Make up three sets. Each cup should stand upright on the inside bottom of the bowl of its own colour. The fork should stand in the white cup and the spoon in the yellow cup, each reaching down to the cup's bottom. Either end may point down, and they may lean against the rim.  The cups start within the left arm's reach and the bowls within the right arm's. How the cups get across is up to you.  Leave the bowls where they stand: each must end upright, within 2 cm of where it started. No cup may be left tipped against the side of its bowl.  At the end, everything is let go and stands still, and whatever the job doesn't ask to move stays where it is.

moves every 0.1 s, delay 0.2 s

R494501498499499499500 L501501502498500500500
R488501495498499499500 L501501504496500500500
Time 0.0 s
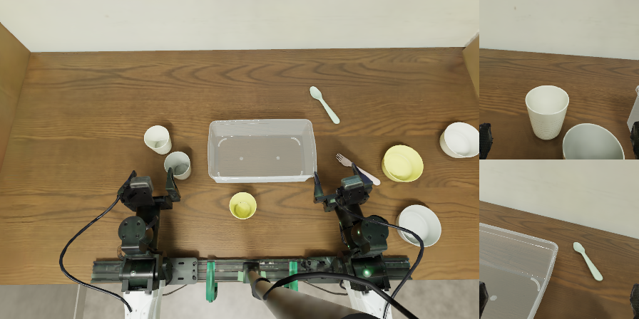C572 R565686301481512598597484520093 L447689303495514599600494505093

R480500491496498497460 L502500507492500499500
R477495489495499496460 L503494509491501499500
R475489487493499494474 L503485510490501499500
R473488487489500492492 L503479512490501498500
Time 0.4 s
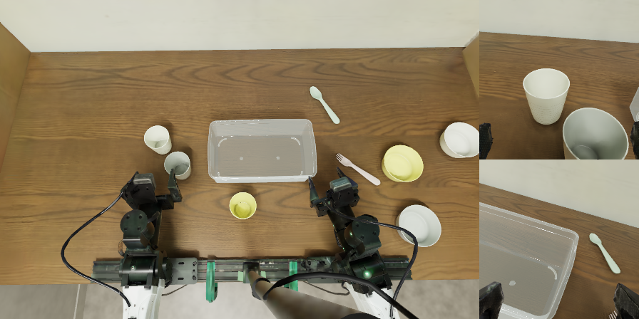C572 R558691299474520595594483529063 L448695304496526597600494506093

R471492487484499488500 L504482513486502498500
R468492487482498487500 L505486513482502497500
R465490487481496488500 L505487514479502496460
R460489487479493489500 L506486516479502496460
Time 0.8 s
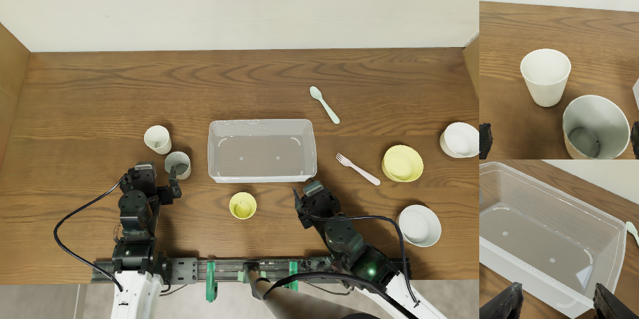C572 R544693292466542584586477546046 L448696306496546588600495507093

R456490486478491490500 L506487517479503496474
R450492483477489491500 L506488517480503496492
R446495480476487492500 L505489516482502496500
R445497479476487493500 L504489517484502496500
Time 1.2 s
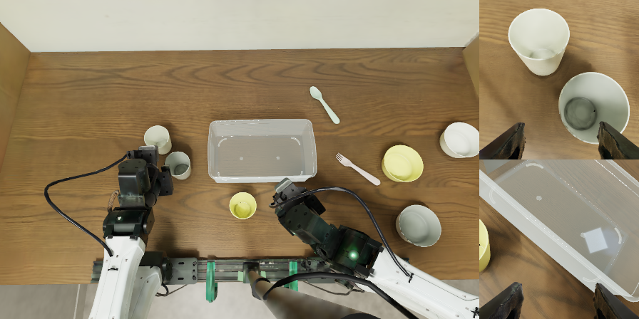C572 R532693286471570566575474561046 L449699307499575567600495506048

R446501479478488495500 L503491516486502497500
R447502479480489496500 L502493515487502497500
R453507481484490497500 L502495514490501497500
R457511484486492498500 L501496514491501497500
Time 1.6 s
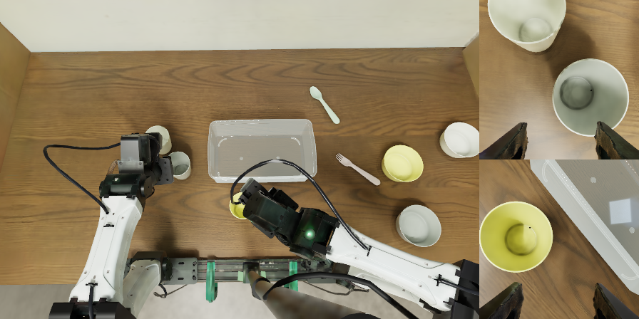C572 R517695281476588541563482575046 L450701309502590544600494506047

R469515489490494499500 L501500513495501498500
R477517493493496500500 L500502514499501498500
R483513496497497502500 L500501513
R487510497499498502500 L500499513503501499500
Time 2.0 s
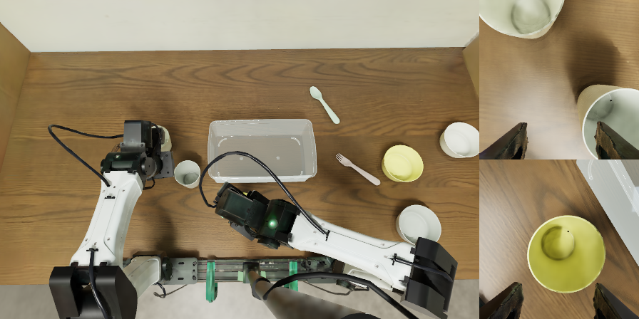C572 R507701277479594526557490582046 L451704310504595531600494507047

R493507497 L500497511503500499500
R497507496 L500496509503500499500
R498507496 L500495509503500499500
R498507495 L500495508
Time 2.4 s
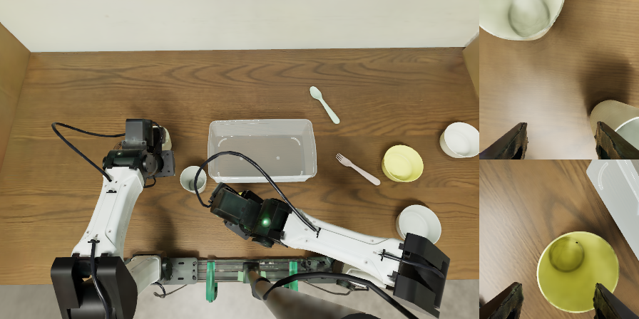C572 R503702278476594526556492582046 L451705311504595530600494506047

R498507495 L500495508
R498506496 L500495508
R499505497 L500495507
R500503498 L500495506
